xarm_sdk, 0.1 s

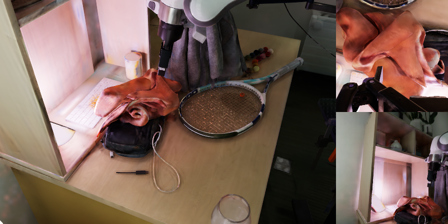R 724 -128 224, 20 -1 -98, 1 100 -1, 86. Camera 648 722 761, 5 -76 -65, -100 -7 0
arm.set_servo_cartesian([724.1, -128.4, 223.6, -179.6, 11.4, 179.8])
arm.set_gripper_position(850)

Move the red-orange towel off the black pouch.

arm.set_servo_cartesian([738.2, -143.6, 223.6, -177.8, 11.4, 180.6])
arm.set_gripper_position(847)
